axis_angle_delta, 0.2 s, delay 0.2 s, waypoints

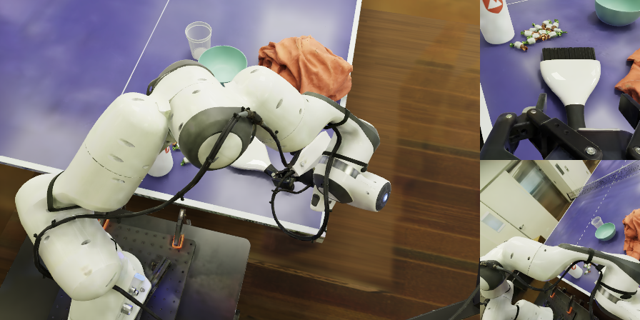R 419 -335 115, 44 73 -53, 85 -52 -2, 88. Camera -186 -357 1148, 49 11 -87, 22 -98 0

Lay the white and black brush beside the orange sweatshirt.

position: 0.2 -0.1 -0.3; rotation: -0.59 -0.79 0.17 0.7
